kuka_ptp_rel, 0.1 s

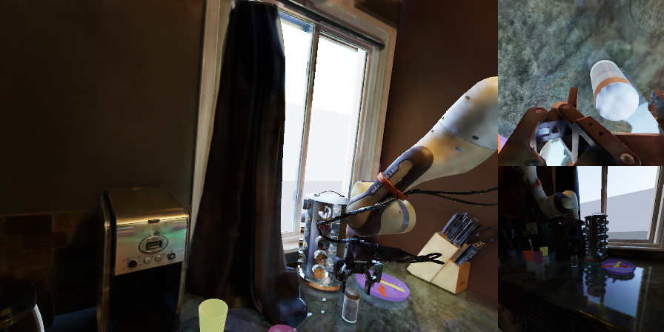R joints -1 6 -9 -139 2 146 19, 482 -87 95, 0 0 -100, 52 86 0, 72. Camera 52 587 523, 86 -51 -9, -50 -86 8

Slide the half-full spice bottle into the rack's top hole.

PTP_REL {A1 0.00, A2 0.39, A3 0.01, A4 -0.04, A5 0.13, A6 0.42, A7 -0.10}
GRIP(72.3)
